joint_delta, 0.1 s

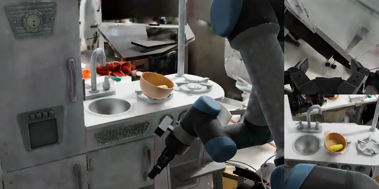R joints -205 -47 125 -191 -66 -43, 602 -20 104, 50 22 -84, 39 -92 -1, 85. Camera -196 916 835, 63 -69 -36, -74 -67 0

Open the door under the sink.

R488539470482528475501
